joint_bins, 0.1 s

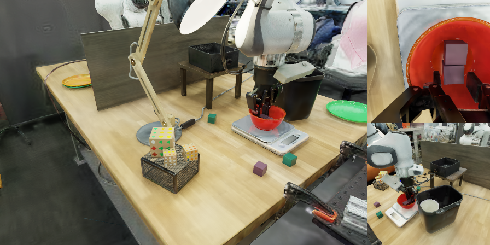R joints 29 20 -31 -146 32 161 -29, 437 -56 57, -1 0 -100, 5 100 -1, 39. Camera 27 563 433, 70 -52 -49, -61 -79 -2

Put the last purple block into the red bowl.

135 121 119 126 118 124 135 114
